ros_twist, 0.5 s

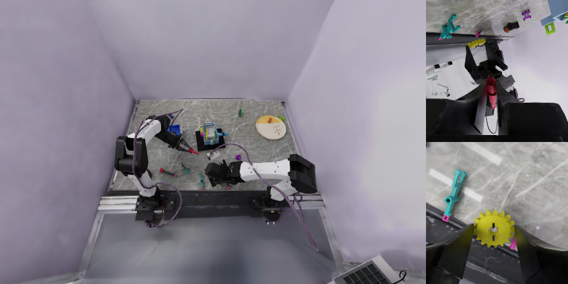R 119 -22 67, 47 28 -84, 49 -87 -2, 65. L 240 125 158, -19 -74 -64, 80 -50 34, 13. Camera -196 22 937, 53 -3 -85, -2 -100 2

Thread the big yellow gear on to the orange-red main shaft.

right_twist: {linear: {x: 0.003, y: 0.025, z: 0.119}, angular: {x: 0.13, y: -0.27, z: 0.33}}
right_gripper: {position: 0.024}
left_twist: {linear: {x: 0.000, y: 0.000, z: 0.000}, angular: {x: 0.00, y: 0.00, z: 0.00}}
left_gripper: {position: 0.000}
